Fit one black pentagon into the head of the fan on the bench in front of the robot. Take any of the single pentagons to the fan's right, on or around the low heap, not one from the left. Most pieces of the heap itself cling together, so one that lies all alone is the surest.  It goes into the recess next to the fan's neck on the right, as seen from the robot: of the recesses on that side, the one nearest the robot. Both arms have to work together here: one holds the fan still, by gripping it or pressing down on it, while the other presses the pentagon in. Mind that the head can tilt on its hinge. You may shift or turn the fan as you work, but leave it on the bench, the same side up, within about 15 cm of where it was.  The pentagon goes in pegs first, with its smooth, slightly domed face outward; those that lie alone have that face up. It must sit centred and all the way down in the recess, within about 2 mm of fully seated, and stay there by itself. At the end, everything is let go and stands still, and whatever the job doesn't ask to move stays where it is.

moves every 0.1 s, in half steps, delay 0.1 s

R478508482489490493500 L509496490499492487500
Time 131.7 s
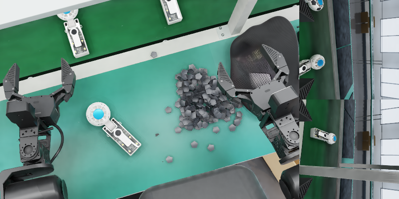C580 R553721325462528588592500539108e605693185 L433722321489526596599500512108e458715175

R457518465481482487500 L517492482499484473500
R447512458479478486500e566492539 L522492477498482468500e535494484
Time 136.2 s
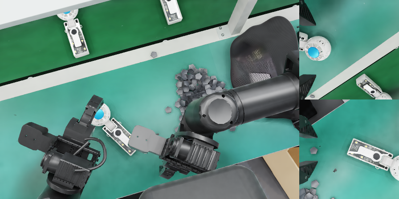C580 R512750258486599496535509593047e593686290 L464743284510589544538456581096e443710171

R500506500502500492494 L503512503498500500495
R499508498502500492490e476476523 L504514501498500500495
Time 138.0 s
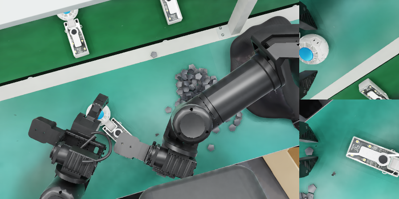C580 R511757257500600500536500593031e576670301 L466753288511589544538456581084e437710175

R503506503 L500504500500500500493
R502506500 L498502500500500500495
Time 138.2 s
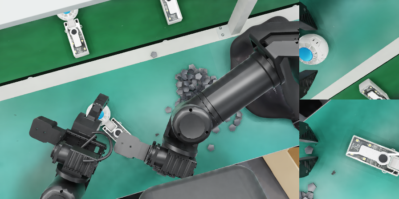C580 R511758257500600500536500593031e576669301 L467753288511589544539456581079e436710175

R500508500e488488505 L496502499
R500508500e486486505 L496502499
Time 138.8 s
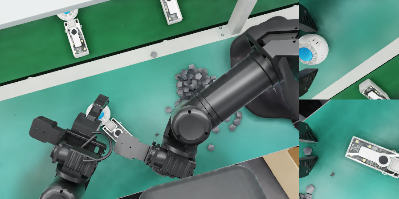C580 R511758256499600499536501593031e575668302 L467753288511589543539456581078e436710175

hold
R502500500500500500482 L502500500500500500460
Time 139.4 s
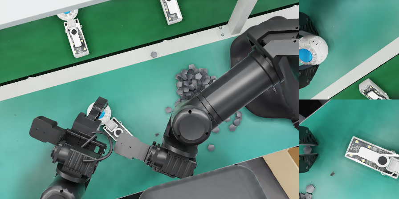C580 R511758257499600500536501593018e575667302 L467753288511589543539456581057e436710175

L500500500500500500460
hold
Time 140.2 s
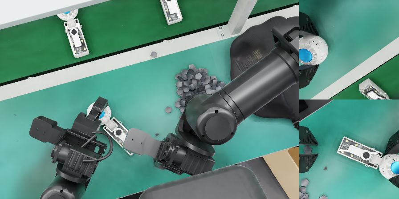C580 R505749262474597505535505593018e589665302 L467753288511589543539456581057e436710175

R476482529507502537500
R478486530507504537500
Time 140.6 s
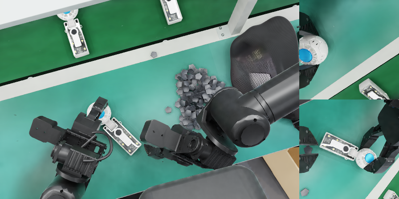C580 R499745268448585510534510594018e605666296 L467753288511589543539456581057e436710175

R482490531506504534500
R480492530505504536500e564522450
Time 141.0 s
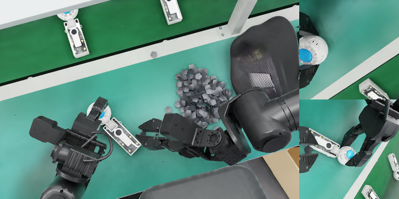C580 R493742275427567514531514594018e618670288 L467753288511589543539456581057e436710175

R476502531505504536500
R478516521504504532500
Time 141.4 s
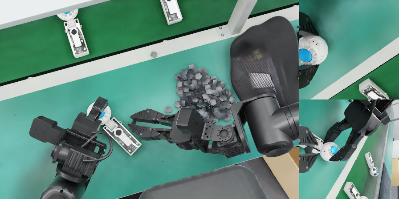C580 R487741280413545518529517594018e620676282 L467753288511589543539456581057e436710175

R485516511502500515500
R487512511503502513500
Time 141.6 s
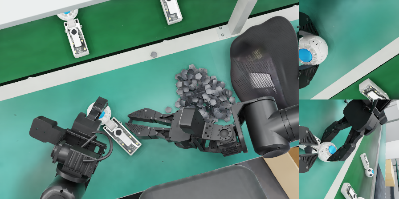C580 R486743281410540518527518594018e619678281 L467753288511589543539456581057e436710175

R487510509501502513500
R488508507501500511500
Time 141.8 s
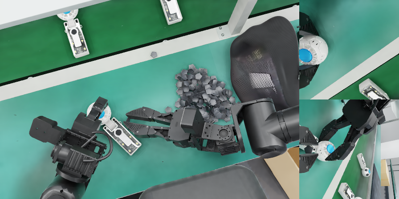C580 R484743282409536519527519594018e618681280 L467753288511589543539456581057e436710175

R487508509503500511500
R487506509503502511500
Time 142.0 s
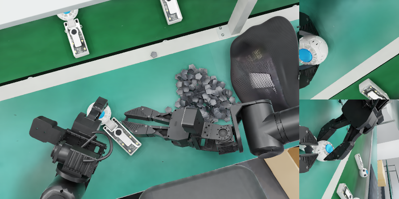C580 R483744283407531519526519595018e617683280 L467753288511589543539456581057e436710175

R492508506500502506500
R495504503
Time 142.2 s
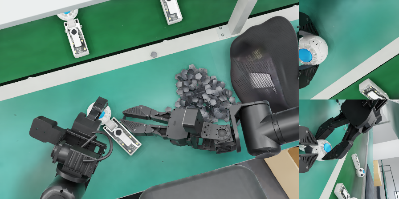C580 R482745283406529520526519595018e616684279 L467753288511589543539456581057e436710175

R499500504
hold
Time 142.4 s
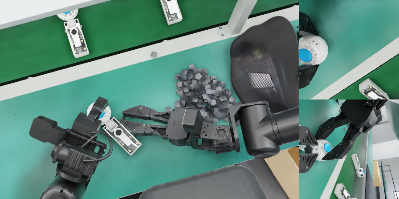C580 R482745283406529520526519595018e615685279 L467753288511589543539456581057e436710175

hold
R493500504
R488502507501500502500
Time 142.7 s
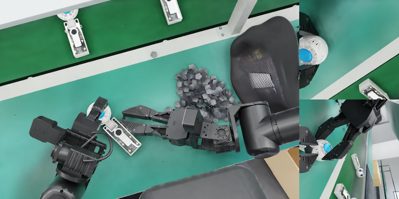C580 R482745284406529520526520595018e615685279 L467753288511589543539456581057e436710175

R488502505
R489504503
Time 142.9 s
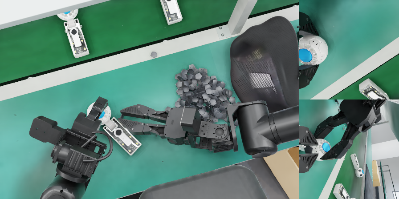C580 R481745284406528520526519595018e614686279 L467753288511589543539456581057e436710175

R487502503500500502500
R488502505
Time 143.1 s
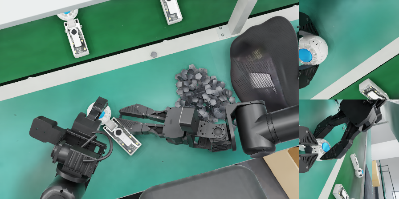C580 R479745285406527520526519595018e613686279 L467753288511589543539456581057e436710175

R488502505501500502500
R486502505
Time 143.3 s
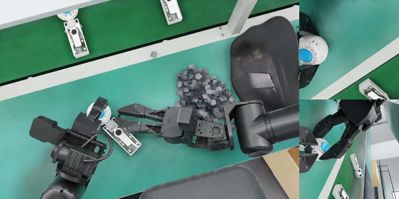C580 R478745285406527520526519595018e612687280 L467753288511589543539456581057e436710175

R489502503
R489502503
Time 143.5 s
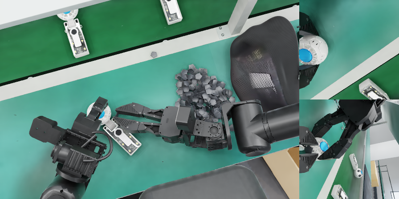C580 R477746286406526520525519595018e611688280 L467753288511589543539456581057e436710175

R487504503
R489502503
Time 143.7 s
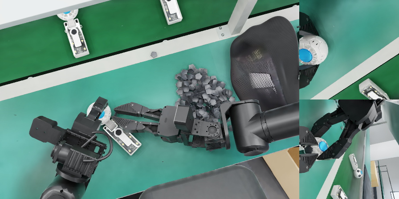C580 R476746286406526520525519595018e610688280 L467753288511589543539456581057e436710175

R491502504
R489504503
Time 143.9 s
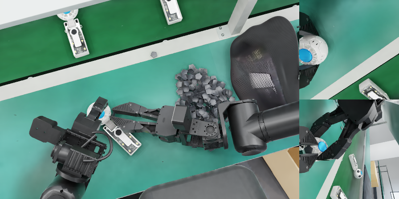C580 R475746286406526520525519595018e609689280 L467753288511589543539456581057e436710175

R489504503
R489502503
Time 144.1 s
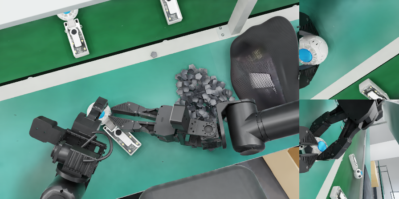C580 R474747286406526520525519595018e608689280 L467753288511589543539456581057e436710175

R491502504
R491502504
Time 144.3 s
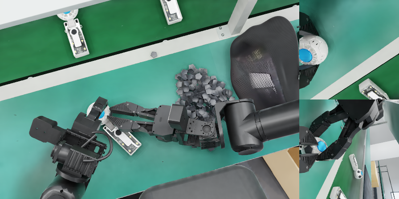C580 R473747286406526520525519595018e607689280 L467753288511589543539456581057e436710175

R491500504
R493500504
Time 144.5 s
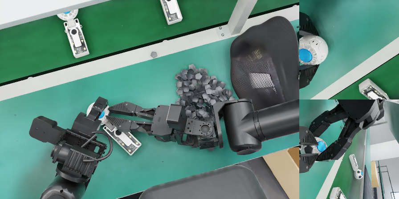C580 R472747286406526520525519595018e607690280 L467753288511589543539456581057e436710175

R493500504
R493500504
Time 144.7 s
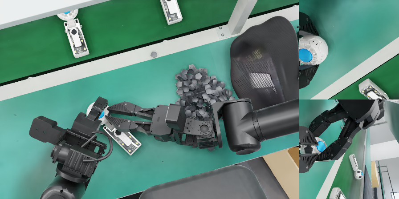C580 R472747286406526520525519595018e606690280 L466753288510589544538456581057e436710175

R493502504
R491502504 L504500499
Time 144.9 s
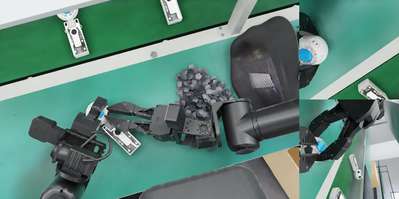C580 R471747287405526520525519595018e606690281 L466753288510589544538456581057e436710175

R491502504 L504500499
R500500500 L507500498
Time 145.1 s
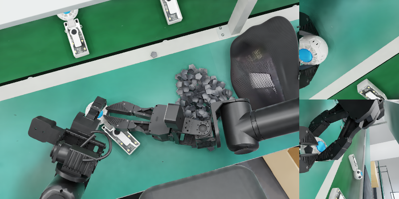C580 R471747287405526520525519595018e606690281 L465753289510589544538456581057e436710175

R500500500 L509500498
L509500498
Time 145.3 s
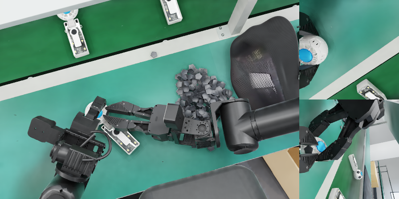C580 R471747287405526520525519595018e606690281 L465753289510589544538456581057e436710175

L509500498
L509500498
R500500500500500500514 L509500498
R500500500500500500510 L509500498
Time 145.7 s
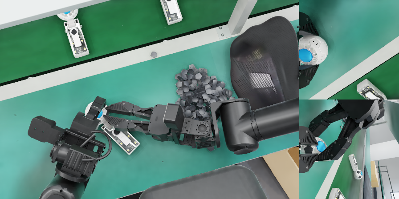C580 R471747287406526520525519595020e606690281 L465753288510589544538456581057e436710175

R500500500500500500507 L509500498
L506500500
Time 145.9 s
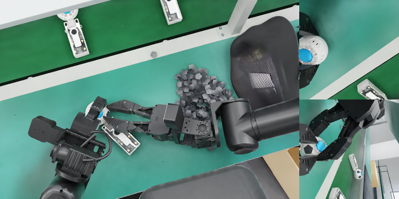C580 R471747287406526520525519595026e606690281 L466753288510589544538456581057e436710175

L506500500
L506500500
L506500500
R509496498 L506500500500502498531
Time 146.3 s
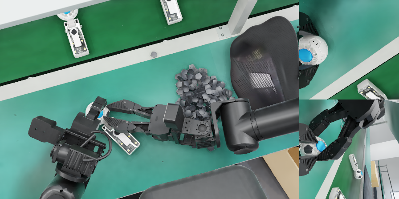C580 R471747287406526520525519595026e606690281 L466753288510589543538456581057e436710175

R517494496 L506500500500502498531
R535486492500500500514 L500500498500500500527
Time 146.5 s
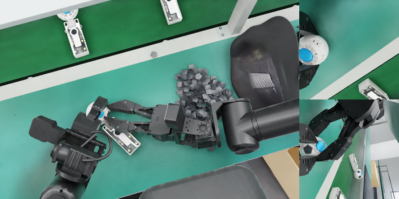C580 R472747286406526520525519595026e607689280 L467753288512589543539456581075e436710175

R548480489500500500514 L494500500500498500512
R549470492500500500526 L491476487
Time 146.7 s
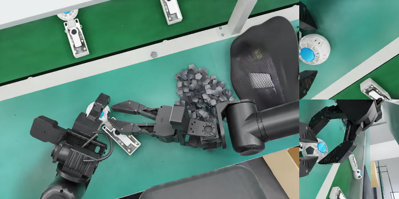C580 R477745285405526520525519595036e611687280 L467753288512589544539456581086e436710175

R547462493500500500520 L487450476
R530468497500500500518 L489448479e470482488
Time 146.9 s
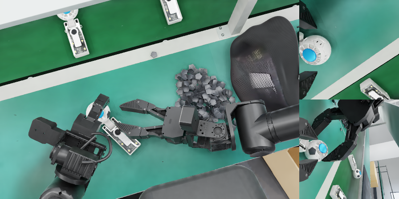C580 R481741284405526519525520595051e615684279 L467749286512589543538456581087e435709174

R515480500500500500509 L491464485e470484495
R506486501500500500505 L495476486
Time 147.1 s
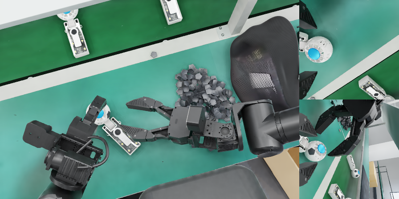C580 R483738284405526519525520595058e618682279 L466745284511589544538455581087e433707173

R506490501 L499480487
R504492501 L494484492
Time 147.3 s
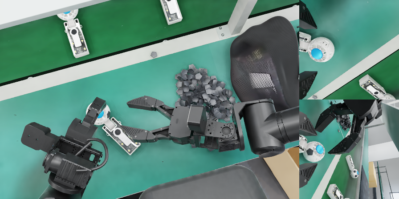C580 R483737284405526519524520595060e618682279 L466743283512589544538456581087e432706172

R504494501 L493486494
R505494503 L493486494e475488502
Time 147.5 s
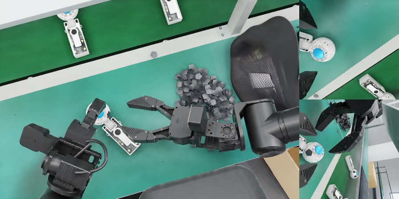C580 R483736284405526519524520595060e619681279 L466741282512589544538455581087e430706172

R505494503e510500492 L496486493e472486503
R505494503e510500492 L500486494
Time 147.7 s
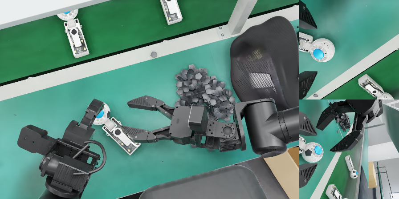C580 R483736284405526519525520595060e619681279 L465740282511589544538456581087e429705172

R504496501 L499490496
L498496500
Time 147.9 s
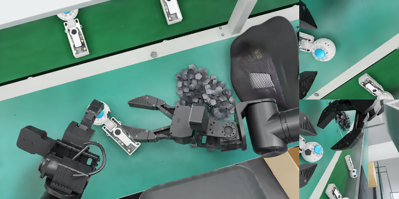C580 R484735284405526519525520595060e620681278 L465739281512589544538455581087e428704172

Le489494503
Le489494501
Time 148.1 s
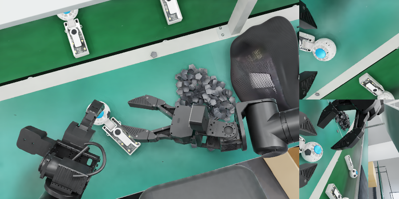C580 R484735284405526519525520595060e620681278 L465739281511589543538456581087e427704172

hold
hold
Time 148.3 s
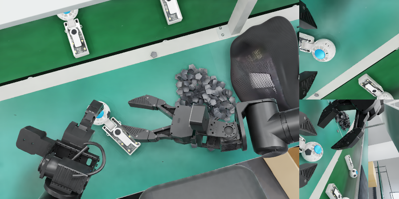C580 R484735284405526519525520595060e620681278 L465739281511589543538456581087e426704173

hold
hold
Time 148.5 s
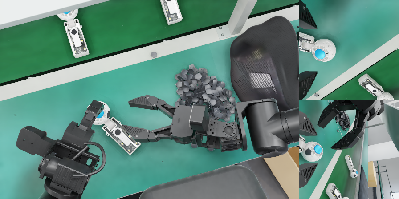C580 R484735284405526519525520595060e620681278 L465739281512589543538456581087e426704173

hold
hold
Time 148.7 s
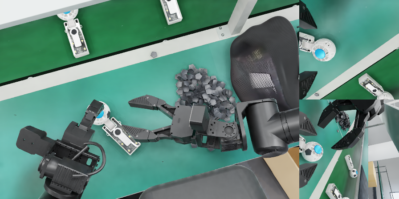C580 R484735284405526519525520595060e620681278 L465739281512589543538456581087e426704173

hold
hold
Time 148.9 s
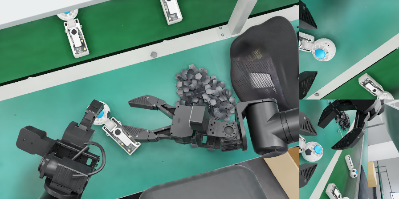C580 R484735284405526519525520595060e620681278 L465739281511589543538456581087e426704173

hold
hold
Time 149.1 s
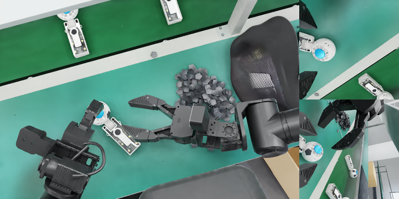C580 R484735284405526519525520595060e620681278 L465739281511589543538456581087e426704173

hold
hold
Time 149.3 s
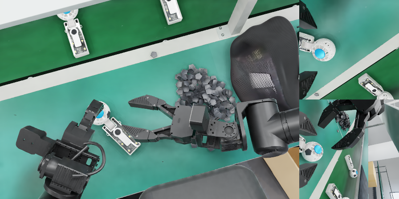C580 R484735284405526519525520595060e620681278 L465739281511589543538456581087e426704173

hold
hold
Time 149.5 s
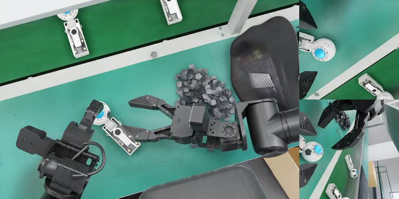C580 R484735284405526519525520595060e620681278 L465739281511589543538456581087e426704173

done
